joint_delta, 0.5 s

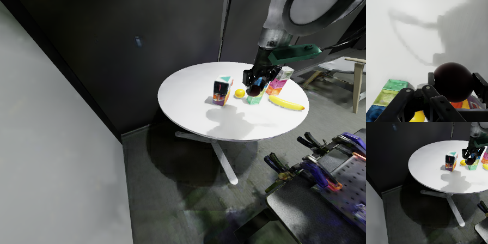R joints 4 6 3 -136 -3 142 26, 502 55 169, 0 -3 -100, 29 96 -2, 54. Camera 222 510 455, 65 -25 -71, -43 -90 -8

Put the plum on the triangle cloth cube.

R495587503695516392479460
